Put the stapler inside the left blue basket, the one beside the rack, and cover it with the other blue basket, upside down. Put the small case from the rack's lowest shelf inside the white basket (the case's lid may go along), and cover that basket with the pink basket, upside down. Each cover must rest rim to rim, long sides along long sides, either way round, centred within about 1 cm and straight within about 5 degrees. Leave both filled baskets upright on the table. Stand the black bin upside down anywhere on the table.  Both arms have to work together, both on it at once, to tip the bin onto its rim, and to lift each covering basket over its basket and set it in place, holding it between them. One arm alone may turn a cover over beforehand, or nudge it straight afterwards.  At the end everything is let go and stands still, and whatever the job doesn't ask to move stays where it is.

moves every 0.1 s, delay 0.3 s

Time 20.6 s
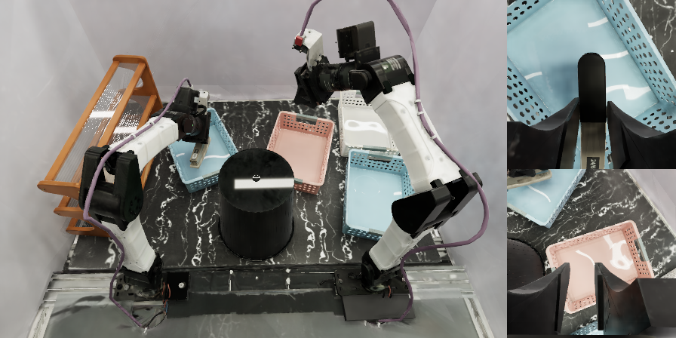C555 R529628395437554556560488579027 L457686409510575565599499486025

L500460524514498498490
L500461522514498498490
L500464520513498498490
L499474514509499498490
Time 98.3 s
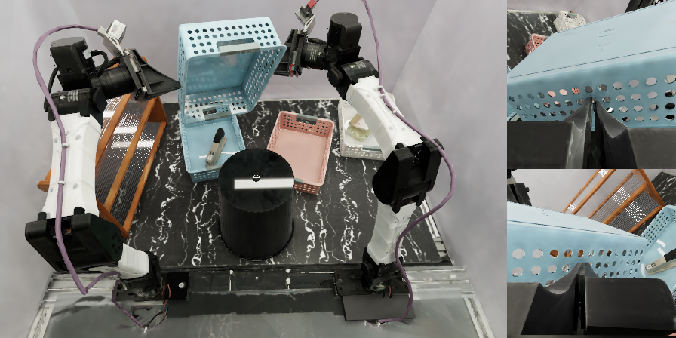C555 R504615407405506530526567570000 L456611387577514562553431450000

R451511492558483497500 L496523544549499533500
R451518493556485497500 L497521544549498534500
R450523494554487496500 L498518544549498535500
R449526493553488496500 L498515543549497536500
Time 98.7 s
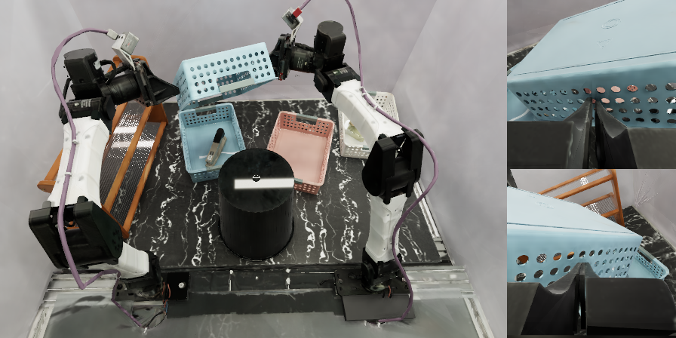C555 R499623417404500527526526593000 L452623396574514565566468432000

R448525493552490496500 L498512543549496537500
R447527491548490496500 L501516539545495536500
R446531489545491496500 L504517536542495534500
R450531482532490496500 L513518524531499525500
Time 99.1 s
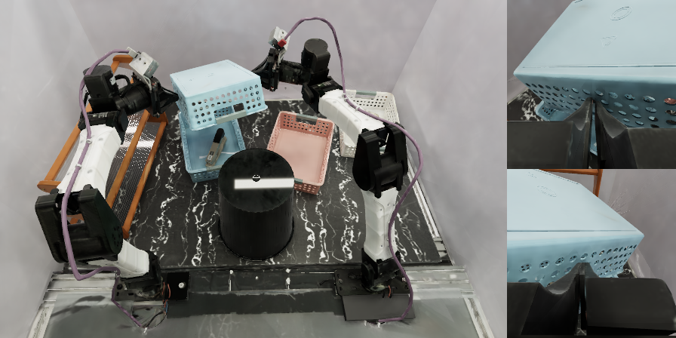C555 R494637425403498524524483596000 L447638407566516573573511432000

R453532476520490497500 L522515514522502516500
R458515471512489499500 L526494508519505509500
R461499469510489501500 L528475506519508504500
R462489468508488502500 L527460507520509502500
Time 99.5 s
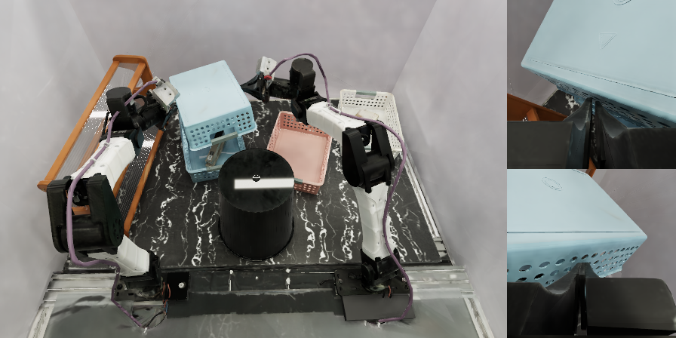C555 R489652431403498523521453586000 L442657415553522582569544443000

R462488467507488502500 L527456506519510501500
R462490467505488501500 L528459505518510500500
R462491467504488501500 L528460504517510500500
R462491467504488501500 L528460504517510500500
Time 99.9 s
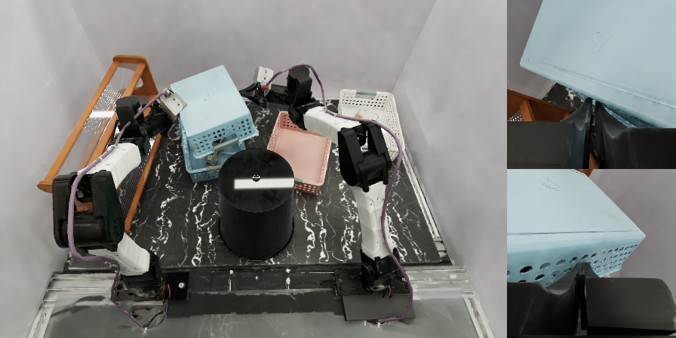C555 R488656431403499524521448583000 L442664415550525583568548445000

R463491467504488501500 L528460504517510500500
R463491467503488501500 L529460504517511499500
R462501469504489501500 L525469505518511500500
R461511470506491501500 L522478506518512501500
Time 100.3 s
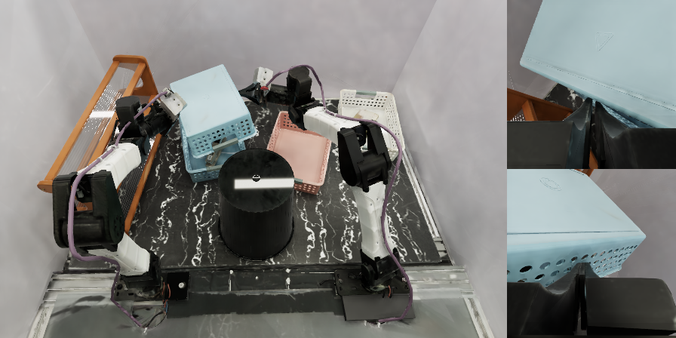C555 R488656431403499524521447582000 L441664415549525583568549445000

R460521469507491501500 L520487506519512502500
R459529469507490500500 L518491506518513503500
R459531468506489501500 L517489505519513502500
R460528467505489501500 L518484505520513500500
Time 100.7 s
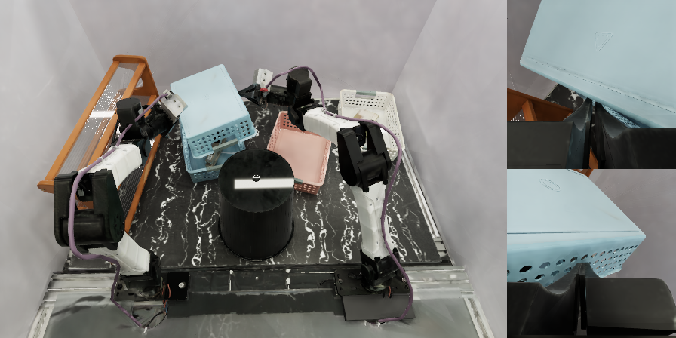C555 R488658431403498524522446581000 L441666416549525584567550446000

R464515469505490502500 L522473505521514499500
R466502471505491502500 L526464504520514499500
R467491473506491503500 L528457504520515499500
R468486473506491503500 L529456503519515499500
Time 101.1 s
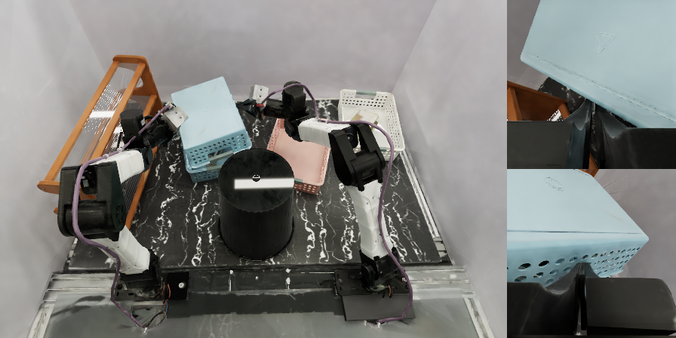C555 R485670429403500523520445581000 L438677416547527584567551446000

R467487473506490503500 L530459501517515499500
R467489473505490502500 L530461500516515499500
R467490472505490502500 L530462500516515499500
R467489472505490502500 L530462500516515499500
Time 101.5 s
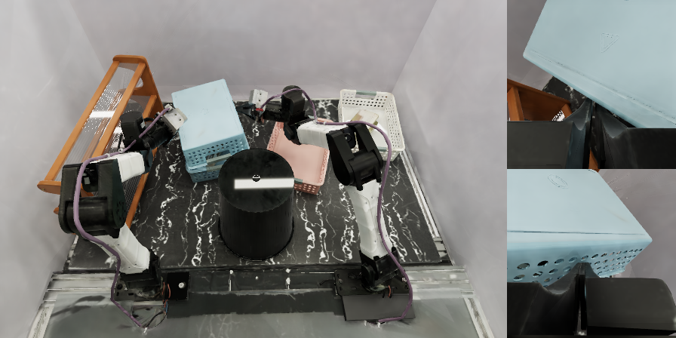C555 R485672429403499524520445581000 L437677417546525585567553448000

R471495473505490502500 L532468501516515499500
R474501475504489502500 L534473502515514499500
R474507475504489502500 L534479502515514499500
R474512475504489501500 L534483502514514499500
R474513474504489501500 L534485502514514499500
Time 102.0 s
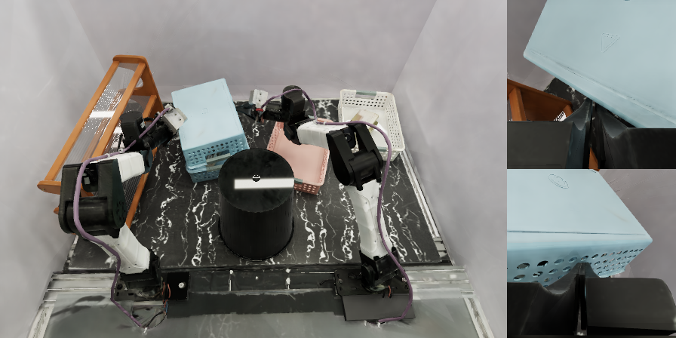C555 R485672429403499524520444580000 L437676417546524585566554449000

R475511473504489502500 L535483502515514499500
R475507474505489502500 L535482502515514499500
R475504474506489503500 L535482502515514499500
R475496475507489503500 L535480501514514499500
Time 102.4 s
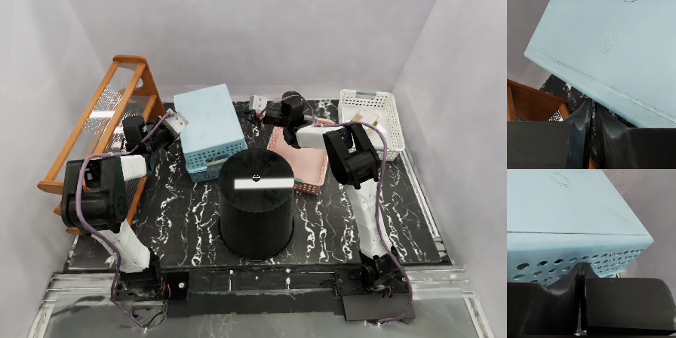C555 R485678429403500524520445581000 L437681417546524585566554449000

R475493474506489503500 L535480499512514499500
R474493474505489502500 L535480498510514499500
R474494474504489502500 L535480497509514499500
R474493474504489502500 L535481497509514499500
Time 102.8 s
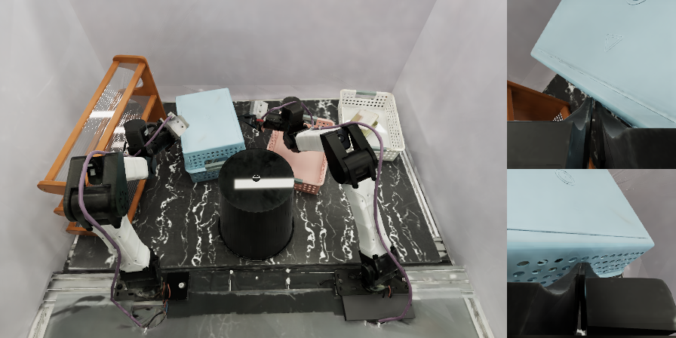C555 R486682429403499524520444580000 L437682418546520586566557451000

R474494474504489502500 L535480497509514499500
R474494474504489502500 L535480497509514499500
R474493475503489502500 L535481497509514498500
R474493475503489501500 L535480497509514498500
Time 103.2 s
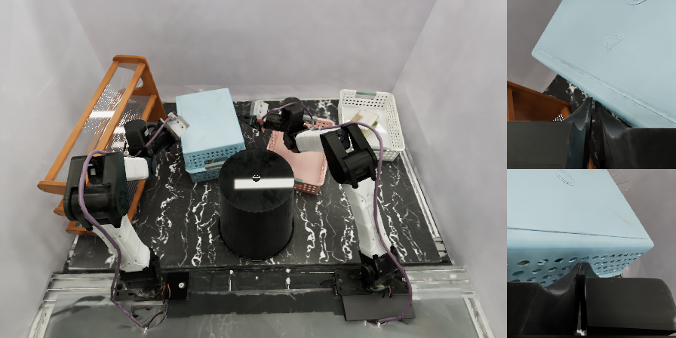C555 R486682429403499524520444580000 L437682419546520586566557451000

R474493475503489501500 L535480497509514498500
R481495482502492501500 L525486499507510499500
R488496489501495501500 L516491500504506499500
R495497495501498500500 L507495500502503499500
R502498501500500500500 L499499500500500500500
R508497502 L493498498
R514496503 L487496497
R519486500497501499514 L487479496503498500500
R523475499495503499509 L487462496505494501500
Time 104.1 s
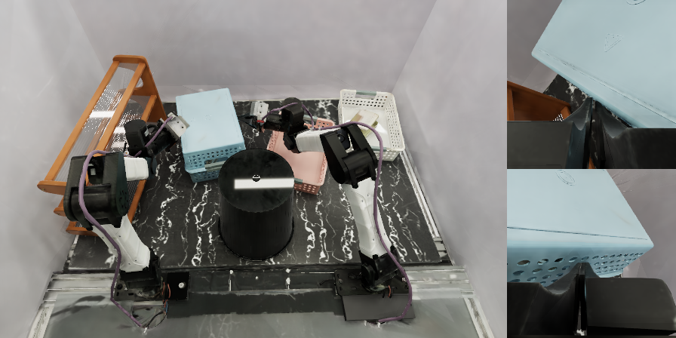C555 R486682429403498523520443580000 L437683418547520586566557451000

R536470485487506495519 L490435489507485503500
R548460472482508493509 L491414481508477504500
R555462457479510490519 L492411467503472502500
R556469450479511489511 L492420455496470498500
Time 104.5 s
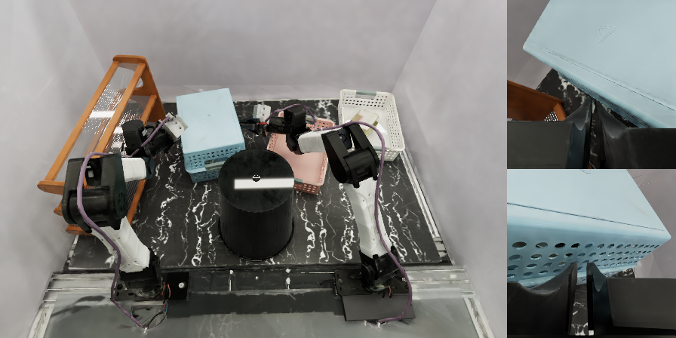C555 R489686426402503520516449585011 L437682416548523585566554448000

R554487445479512487518 L490447452482476489500
R553503443478513485510 L490469451471482482500
R553511443480514484508 L497491455462490474500
R554511443482514483500 L505506456457496469500
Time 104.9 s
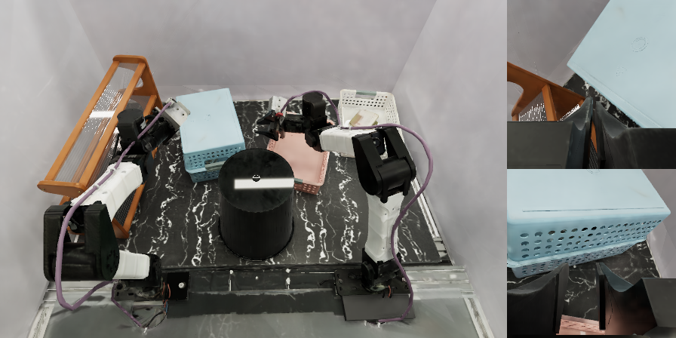C555 R504676412404516524517466592031 L441656404535520592572557460000

R551513444485513483500 L507510459461496471500
R548515446486512483500 L510507463468496475500
R538521459489509486500 L508502474480496484500
R529526470491507488500 L503496487490496491500
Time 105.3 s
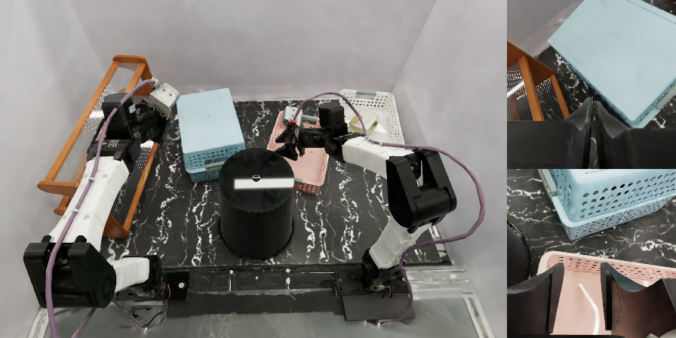C555 R518678392410534527522484596040 L442649392536540584584526452000

R520520486495506491500 L498490498498496496500
R514512496499505494500 L496485504502496498500
R510500504503504496500 L495482508505496499500
R508495507505503497500 L494480509506497500500
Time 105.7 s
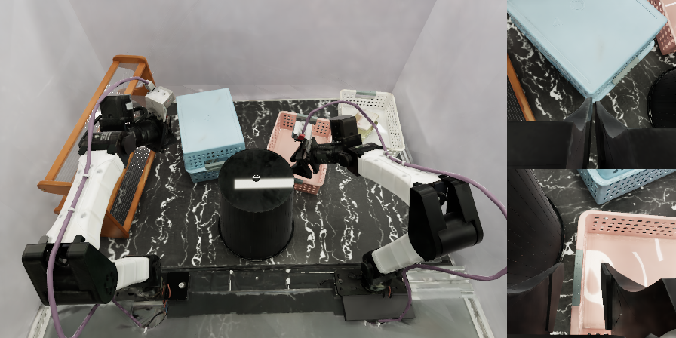C555 R527683377416547526526494596040 L446654382543554573587499450000

R508494507505503497500 L494483509506497500500
R507493507505503498500 L494489508505498501500
R506493506505503498500 L496495506503498501500
R504494505504502499500 L497497504
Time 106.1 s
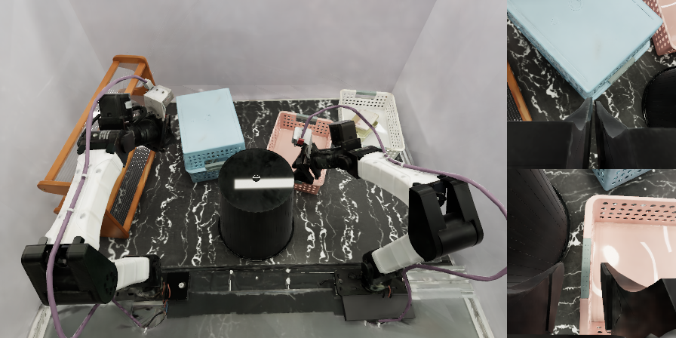C555 R529687376418551525527496596040 L446652382543554573587497451000

R502497503 L498498503
L498499503
L498500502
hold
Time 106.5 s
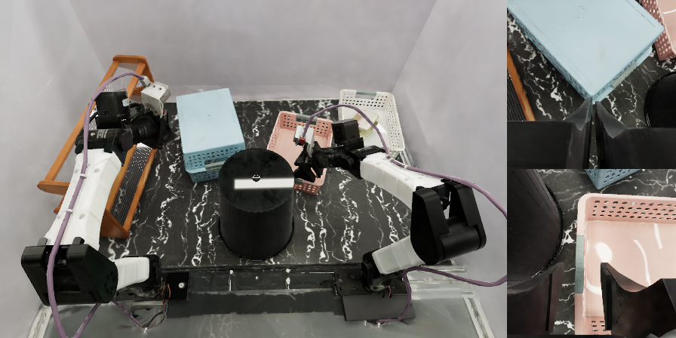C555 R530685377419551529530492595040 L445651383542552575588498452000

hold
hold
hold
hold
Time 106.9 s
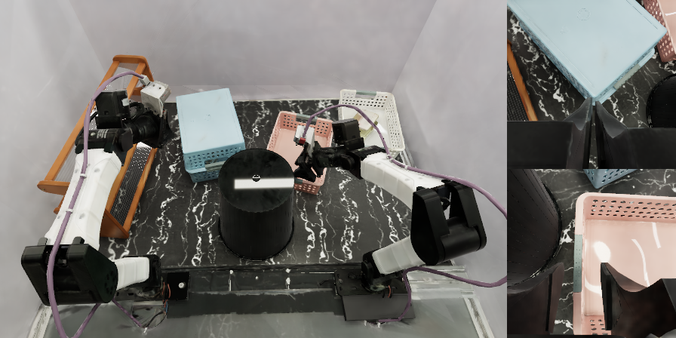C555 R531685377419551530530491595040 L445650384541551576588499453000

R499511500
R499522500
R499532500
R499537501
R498533503
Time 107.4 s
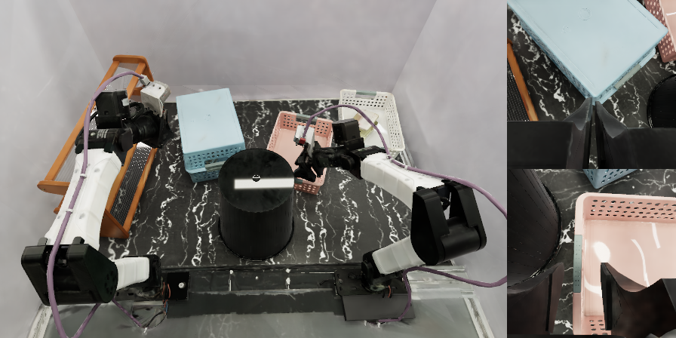C555 R531686377419551530530491595040 L445650384541551576588499453000

R497528505
R497516505503499501500
R497508505
R498501504
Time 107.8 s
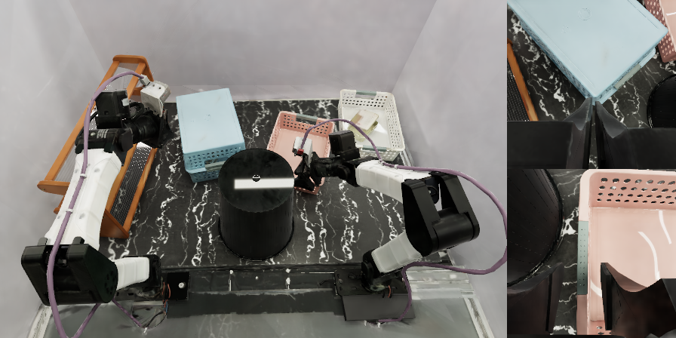C555 R531697376420553528530494595040 L445650384541551576588499453000

R498500503
R498501501501499500460
R499502500500499500460
R499502500500500500474
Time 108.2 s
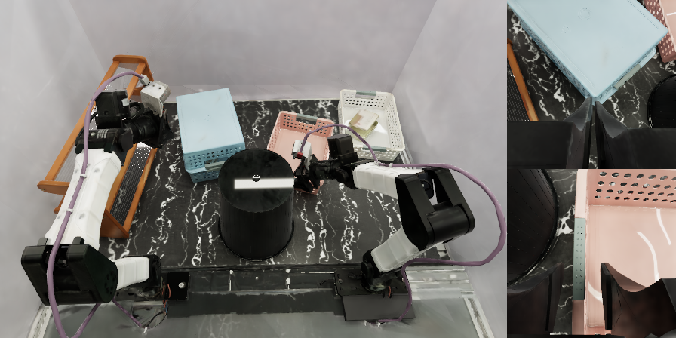C555 R531700377420552529530492595040 L445650384541551576588499453000

R499502500500500500489
R499502500500500500488
R499502500500500500488
R500502501
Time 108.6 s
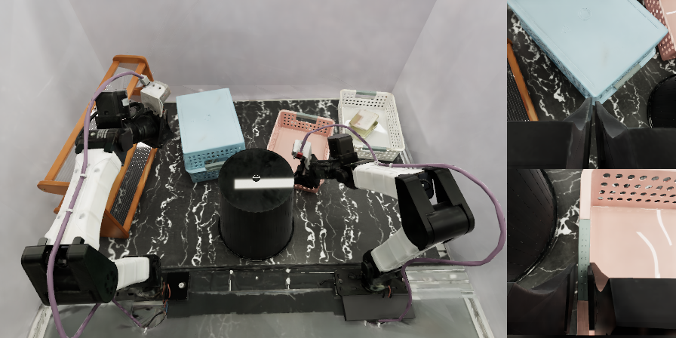C555 R531699377419551530530492595012 L445650384541551576588499453000

hold
R501502500
R501502500
R501502499
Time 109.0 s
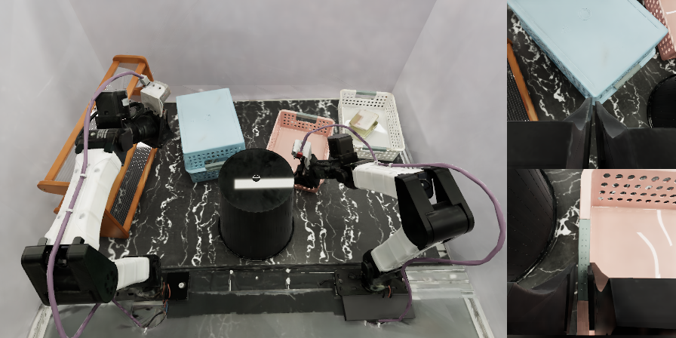C555 R530699377419551530530492595012 L445650384541551576588499453000

R501502499
R501502499
R501502499
R501502499
R501487500
R501473501
R502449501
R502426502
R501405504502501501490
R500394505505501502490
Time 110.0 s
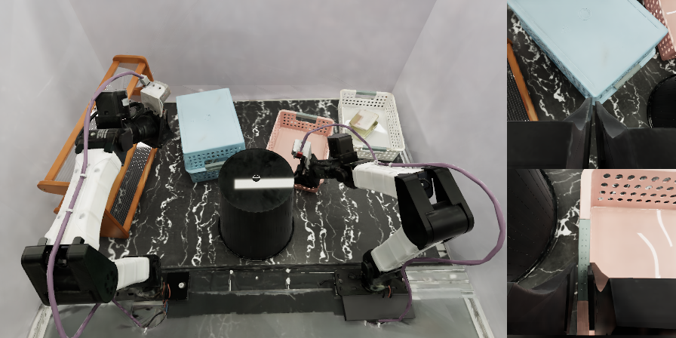C555 R531699377419552529530493595012 L445650384541551576588499453000

R501394501505501502490
R502399495502502501490
R502403489
R501404486500503501490
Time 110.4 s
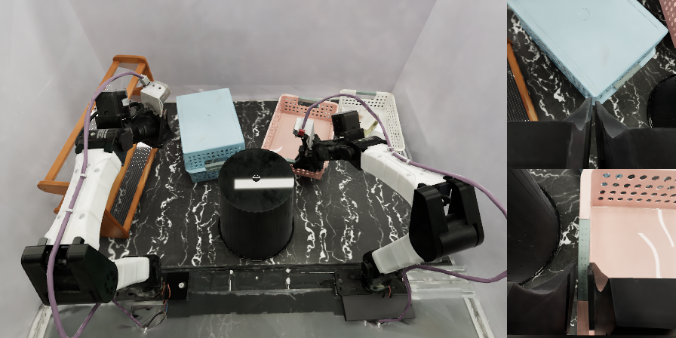C555 R530677380420552529530493595012 L445650384541551576588499453000

R497406480500503501490
R495411477499503501490
R485420465
R479427455
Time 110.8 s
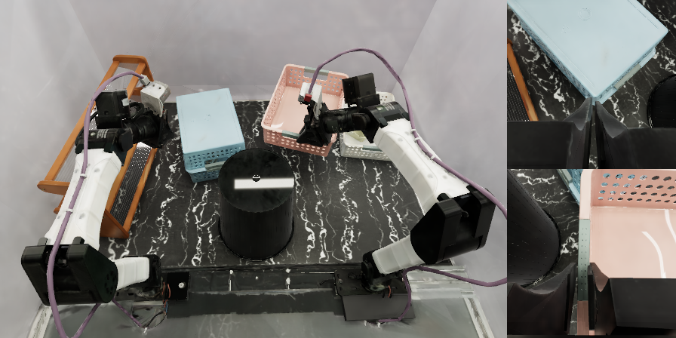C555 R530649381421551533533490594012 L445650384541551576588499453000

R472440441497498500490
R469449433498496501490
R468462428499495501490
R469470427499495501490
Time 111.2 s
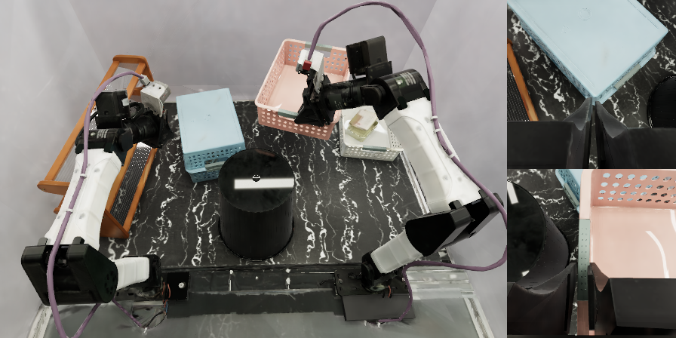C555 R524627374421551533533490594012 L445650384541551576588499453000

R473473425501495502490
R478468425504495504490
R484466424506495507490
R488466425506495509490
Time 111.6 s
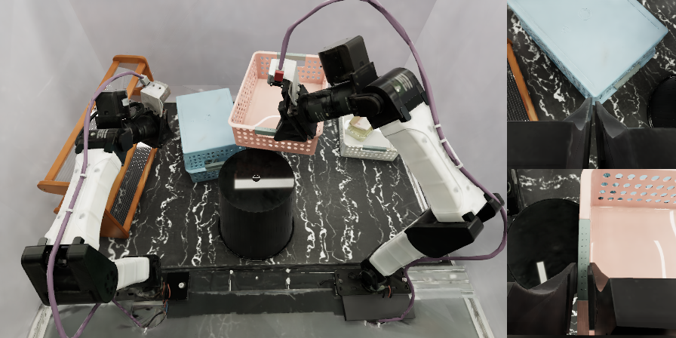C555 R510622352420557520521495598012 L445650384541551576588499453000

R492475429506495509490
R495487435504496509490
R498499459504500509490
R499502481503504510490
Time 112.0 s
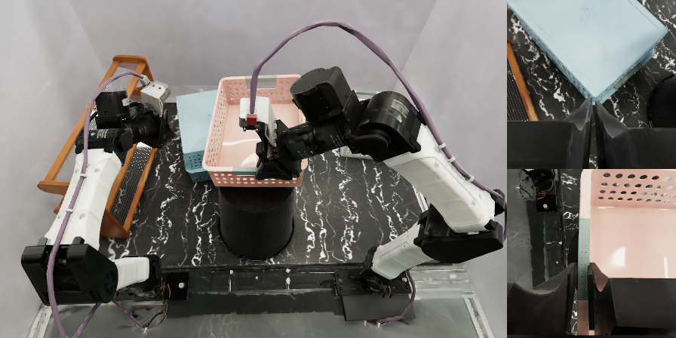C555 R501620326419558508506494600012 L445650384541551576588499453000

R499490500503507512490
R499476508504508514490
R499471507503506513490
R500471505503504512490
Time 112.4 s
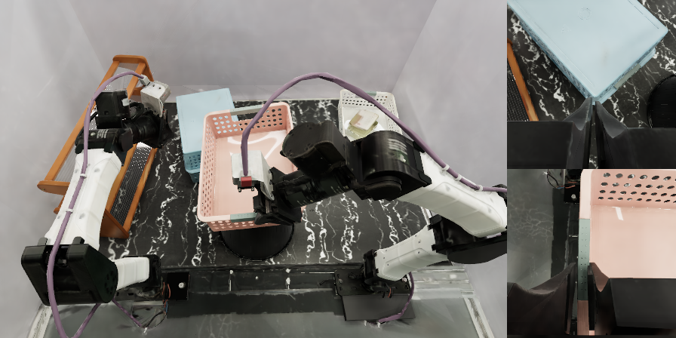C555 R501628309421562501497494600012 L445650384541551576588499453000

R501473503503503512490
R501473503503503511490
R502475502503502511490
R501481501502501508490
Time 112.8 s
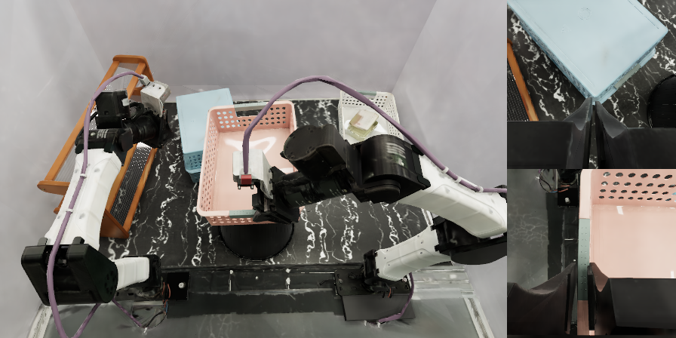C555 R500628310420560505501493600012 L445650384541551576588499453000

R500488500501500505490
R498495500
R498500499
R498501499
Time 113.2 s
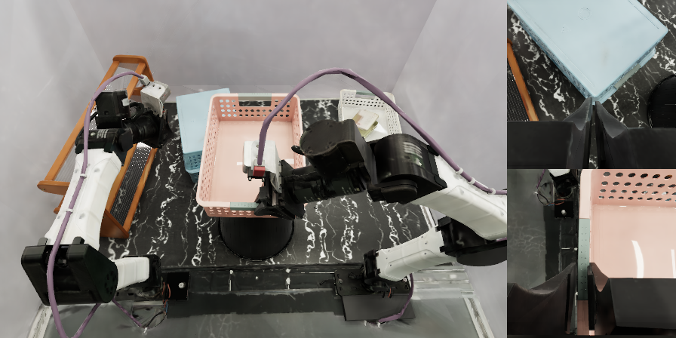C555 R501622311415552509504490599012 L445650384541551576588499453000

R498501499
hold
hold
hold
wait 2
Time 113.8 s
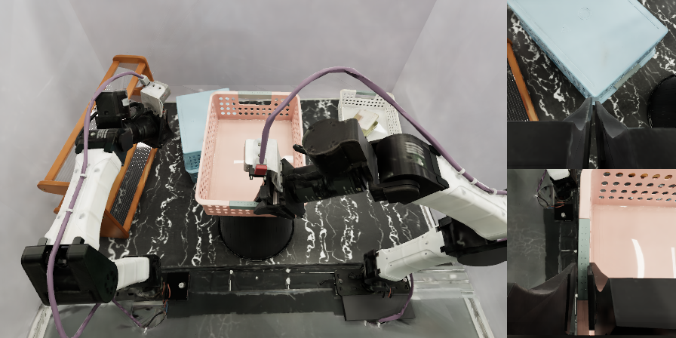C555 R501622311415551509504490599012 L445650384541551576588499453000

hold
hold
hold
R504508493
